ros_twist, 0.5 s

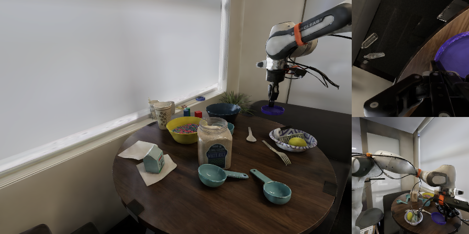R 566 -252 87, 0 0 -100, -46 89 0, 2. Camera 293 622 393, 68 -62 -38, -70 -71 -8

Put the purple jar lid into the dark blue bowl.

twist: {linear: {x: 0.003, y: 0.001, z: 0.003}, angular: {x: 0.00, y: 0.00, z: -0.02}}
gripper: {position: 0.000}
